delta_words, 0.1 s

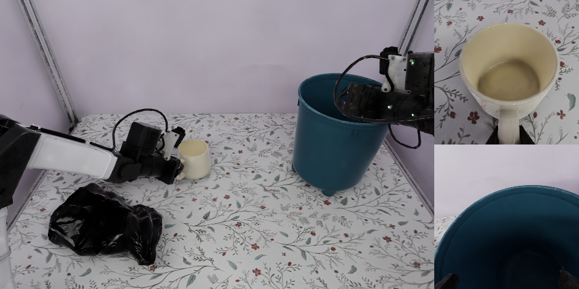R 320 349 569, -15 39 91, 98 20 8, 94. L -120 584 600, 43 64 63, 83 0 -56, 16. Camera 651, -1 64 77, 100 1 0

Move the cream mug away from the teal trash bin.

R right 0 L left 5 down 1 away 11 tipaway 3 ccw 2 tipright 2 close 16
